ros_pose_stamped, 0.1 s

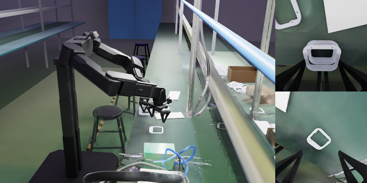R 525 -243 85, 0 0 -100, 71 -70 0, 99. L 424 15 41, -2 4 -100, 0 -100 -4, 87. Camera 560 -1766 809, -10 93 -34, 99 10 0
right_pose: {position: {x: 0.5249, y: -0.2426, z: 0.0848}, orientation: {x: 0.923, y: 0.385, z: 0.001, w: 0.001}}
right_gripper: {position: 0.0986}
left_pose: {position: {x: 0.4237, y: 0.0148, z: 0.0411}, orientation: {x: -1.000, y: -0.001, z: 0.012, w: 0.018}}
left_gripper: {position: 0.0871}

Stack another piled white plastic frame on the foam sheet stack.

right_pose: {position: {x: 0.5235, y: -0.2420, z: 0.0828}, orientation: {x: 0.923, y: 0.384, z: -0.002, w: -0.003}}
right_gripper: {position: 0.1000}
left_pose: {position: {x: 0.4244, y: 0.0133, z: 0.0405}, orientation: {x: -1.000, y: 0.002, z: 0.010, w: 0.019}}
left_gripper: {position: 0.0802}
